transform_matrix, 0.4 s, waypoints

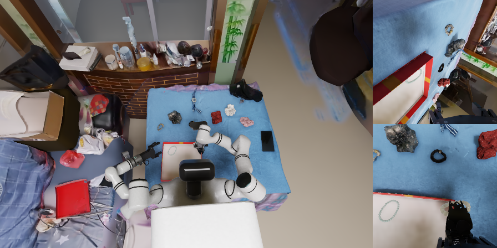R 318 -68 147, 15 -1 -99, 4 -100 1, 32. L 318 196 164, 56 -75 -36, 60 7 80, 64. Camera -157 28 1395, 46 -1 -89, -6 -100 -2
right matrix: 0.988 0.037 0.147 0.318 0.039 -0.999 -0.006 -0.068 0.147 0.012 -0.989 0.147; gripper: 0.032
left matrix: 0.575 0.600 0.556 0.318 0.657 0.065 -0.751 0.196 -0.487 0.797 -0.357 0.164; gripper: 0.064

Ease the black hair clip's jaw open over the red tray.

right matrix: 0.877 -0.462 0.129 0.310 -0.455 -0.887 -0.081 -0.010 0.152 0.013 -0.988 0.148; gripper: 0.000
left matrix: 0.372 0.802 0.468 0.294 0.477 0.268 -0.837 0.167 -0.797 0.534 -0.283 0.149
